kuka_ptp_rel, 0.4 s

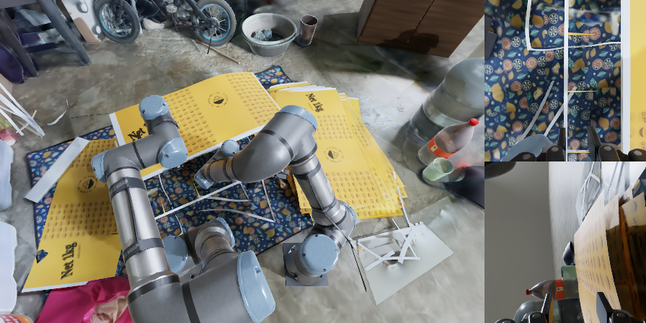R joints -39 -128 -107 244 61 -93, 374 -193 185, -18 -97 -14, 6 13 -99, 44. L joints -64 -61 -122 -87 90 -90, 314 242 392, 0 0 -100, 91 42 1, 24. Camera -151 12 1208, 50 -1 -86, -1 -100 0

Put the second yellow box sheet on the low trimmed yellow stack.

END
